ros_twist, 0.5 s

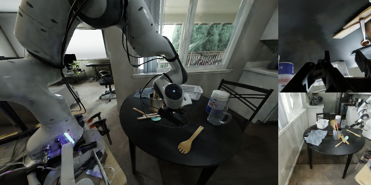R 611 -264 153, 62 22 -75, -16 97 15, 49. Camera 72 -497 579, 59 67 -46, 74 -67 -3

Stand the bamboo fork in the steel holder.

twist: {linear: {x: -0.060, y: -0.228, z: -0.078}, angular: {x: -0.21, y: 0.38, z: -0.33}}
gripper: {position: 0.048}
